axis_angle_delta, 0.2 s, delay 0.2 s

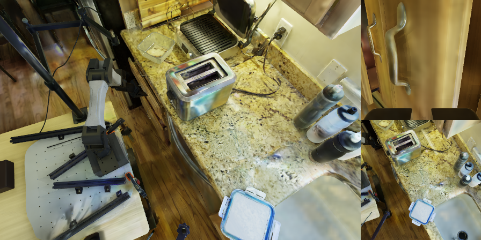R 315 354 -238, 72 0 -70, 70 0 72, 0. Camera 156 -398 826, 22 40 -89, 88 -48 0

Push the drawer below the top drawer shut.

position: -1.2 -1.1 -2.3; rotation: -0.16 0.98 0.10 4.5
